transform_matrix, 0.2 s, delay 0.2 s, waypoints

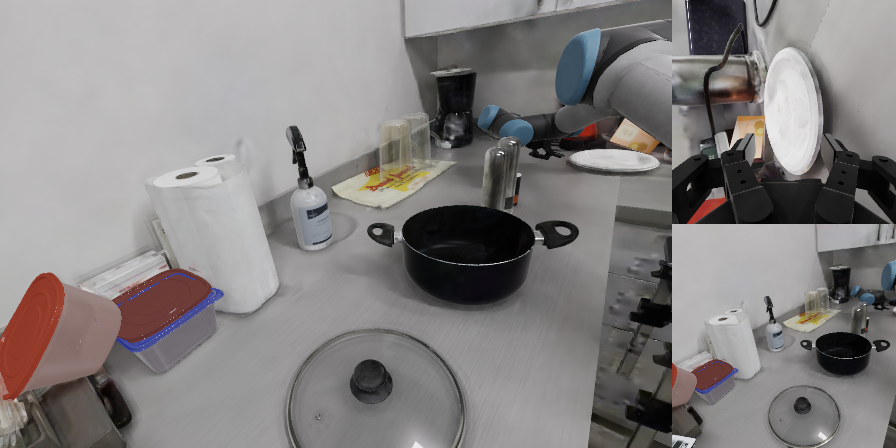R 434 -756 93, -71 -57 -42, 32 28 -91, 59. Camera 318 522 430, 61 -65 -45, -77 -63 -13
matrix: -0.632 0.318 -0.707 0.434 0.775 0.282 -0.566 -0.756 0.019 -0.905 -0.424 0.093; gripper: 0.059

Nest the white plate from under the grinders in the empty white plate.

matrix: -0.626 0.326 -0.709 0.440 0.780 0.265 -0.567 -0.752 0.003 -0.907 -0.420 0.109; gripper: 0.085
